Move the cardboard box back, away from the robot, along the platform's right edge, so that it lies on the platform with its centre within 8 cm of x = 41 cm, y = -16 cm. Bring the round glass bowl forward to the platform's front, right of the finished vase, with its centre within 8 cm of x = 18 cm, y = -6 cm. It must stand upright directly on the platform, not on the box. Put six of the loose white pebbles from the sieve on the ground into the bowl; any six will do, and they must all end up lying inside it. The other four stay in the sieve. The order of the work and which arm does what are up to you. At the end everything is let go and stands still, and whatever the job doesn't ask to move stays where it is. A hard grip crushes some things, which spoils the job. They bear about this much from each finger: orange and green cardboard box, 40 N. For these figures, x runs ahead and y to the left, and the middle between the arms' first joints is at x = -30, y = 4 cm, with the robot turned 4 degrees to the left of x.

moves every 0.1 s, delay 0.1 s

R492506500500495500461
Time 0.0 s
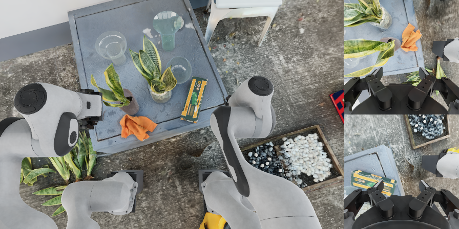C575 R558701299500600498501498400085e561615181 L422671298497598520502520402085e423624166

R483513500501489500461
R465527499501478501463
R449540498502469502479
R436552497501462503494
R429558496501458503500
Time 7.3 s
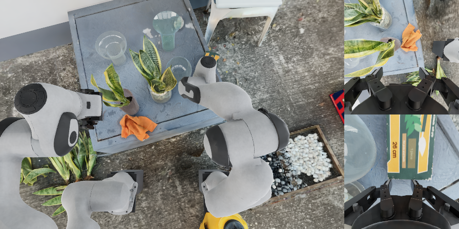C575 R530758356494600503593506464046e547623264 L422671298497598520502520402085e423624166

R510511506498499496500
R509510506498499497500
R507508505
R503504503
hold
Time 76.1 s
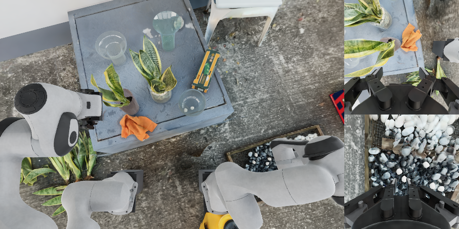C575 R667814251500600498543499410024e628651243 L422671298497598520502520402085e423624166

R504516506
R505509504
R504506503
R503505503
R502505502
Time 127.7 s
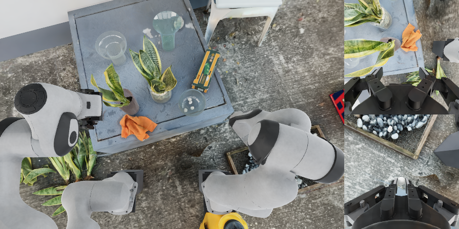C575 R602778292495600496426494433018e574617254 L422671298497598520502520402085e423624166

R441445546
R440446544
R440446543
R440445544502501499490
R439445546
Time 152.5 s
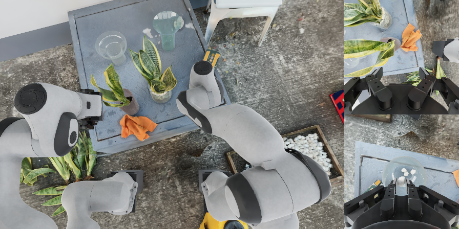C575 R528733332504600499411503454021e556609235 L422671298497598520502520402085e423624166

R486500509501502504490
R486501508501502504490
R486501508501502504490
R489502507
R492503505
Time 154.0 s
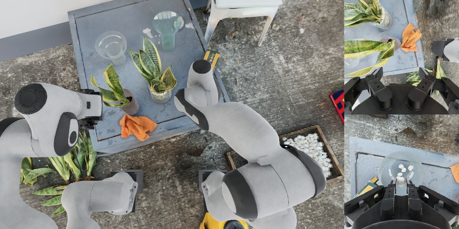C575 R525733335500600500410500455021e554609237 L422671298497598520502520402085e423624166

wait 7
R500506499
R500514499
R500525499
R500532500
R500535501
R500532502
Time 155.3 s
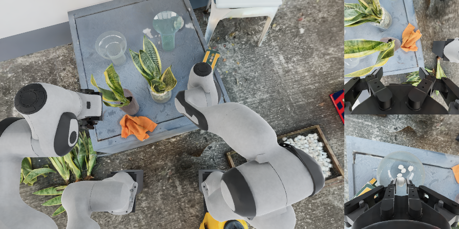C575 R525738334499600500410499456021e553610239 L422671298497598520502520402085e423624166

R499528503
R499523503
R499520502
R498517502
R498517501
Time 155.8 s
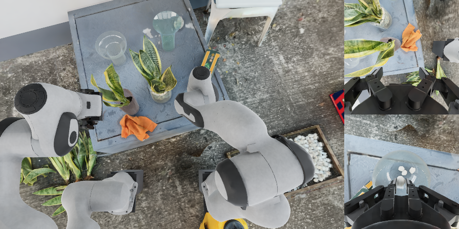C575 R525745334500600500410500456021e551612243 L422671298497598520502520402085e423624166

R498517501
R498517501
R498514501
R498512501
R498509501
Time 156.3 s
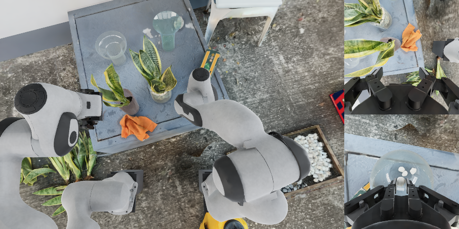C575 R525748334500600500410500456021e550612245 L422671298497598520502520402085e423624166

R497508501
R497507501
R497507501
R498507501
R500505501
R501503502
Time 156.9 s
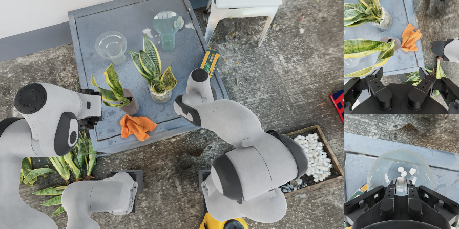C575 R524750334500600500411500455021e549613246 L422671298497598520502520402085e423624166

R501500502
R500499502
R500498502
R499498502
hold
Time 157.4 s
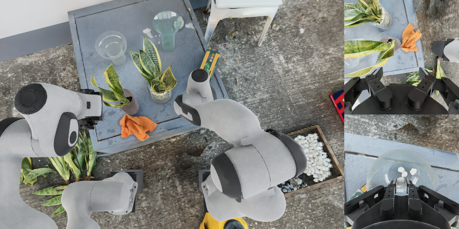C575 R525750334500600500410500456021e549613247 L422671298497598520502520402085e423624166

hold
hold
hold
hold
R501500499499500499514
R501500499499500499507
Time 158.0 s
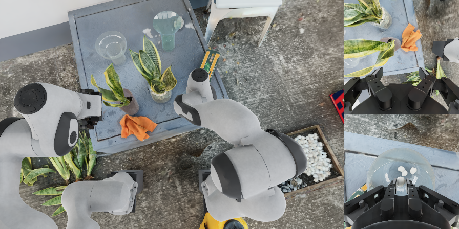C575 R525750335500600500410500456021e549613247 L422671298497598520502520402085e423624166

R501500499499500499507
hold
hold
hold
hold
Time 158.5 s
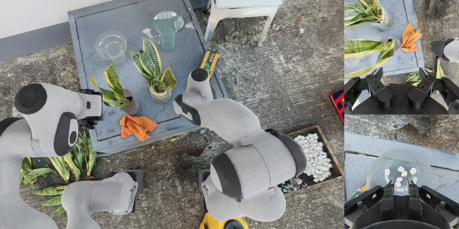C575 R525750335500600499410500456028e549613247 L422671298497598520502520402085e423624166

hold
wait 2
R500489500
R500479500
R501455500
R501434498
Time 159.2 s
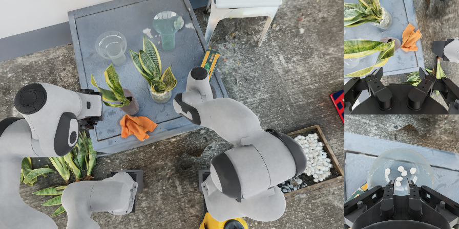C575 R524747335501600498411500455028e550612244 L422671298497598520502520402085e423624166

R502423497
R503421495
R504437493
R505454493
R505472494
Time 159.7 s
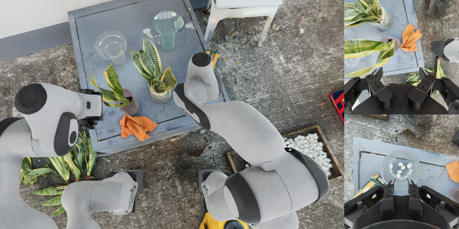C575 R523722336500600499411499455028e556609234 L422671298497598520502520402085e423624166

R505483495
R505491496
R504495497
R504496497
R504496497
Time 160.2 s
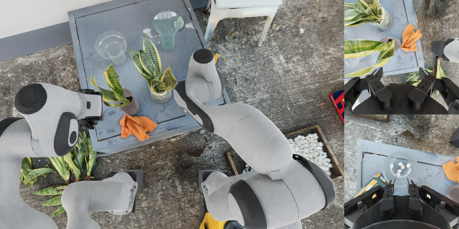C575 R524719336500600499411499455028e557608231 L422671298497598520502520402085e423624166

R504496497
R504496497
R504496497
R503496496
R502497496
R501499497
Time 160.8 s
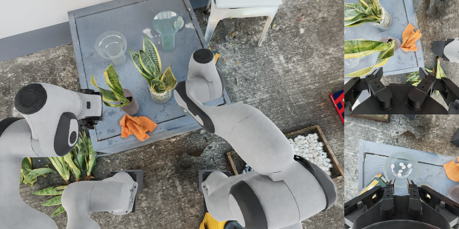C575 R524718336501600499410500456028e558608231 L422671298497598520502520402085e423624166

R500501497
R500502497
R500502498
hold
hold
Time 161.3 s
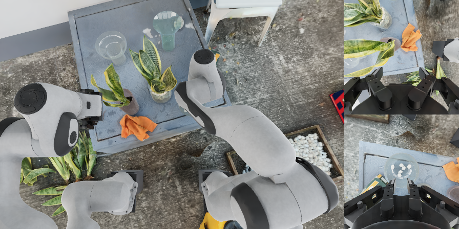C575 R525718334501600499410500456028e558608230 L422671298497598520502520402085e423624166

hold
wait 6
R500500501500500501540
R500501501500500500540
R500501501500500500540
R500501500500500500540
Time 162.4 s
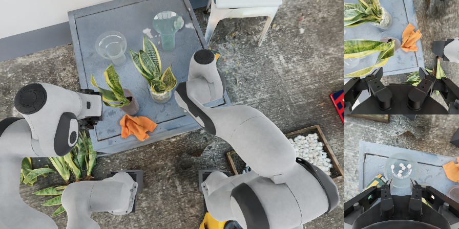C575 R525718335501600499410500456048e558608229 L422671298497598520502520402085e423624166

R499501500500500500530
R500501500500500500518
R500501500500500500505
hold
hold
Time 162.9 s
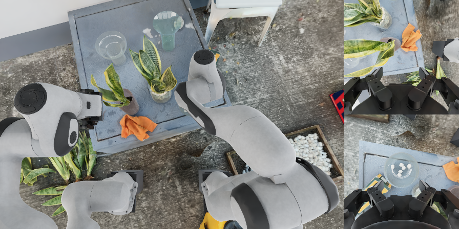C575 R525718335501600499410500456085e558608229 L422671298497598520502520402085e423624166

hold
hold
hold
hold
hold
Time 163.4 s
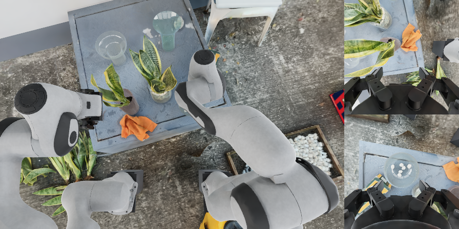C575 R525718335501600499410500456085e558608229 L422671298497598520502520402085e423624166

hold
hold
hold
hold
hold
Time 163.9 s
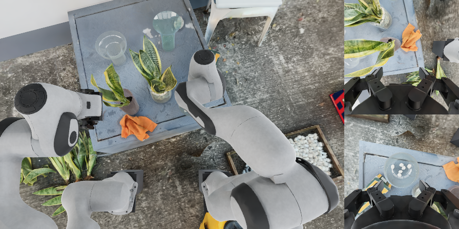C575 R525718335501600499410500456085e558608229 L422671298497598520502520402085e423624166

done
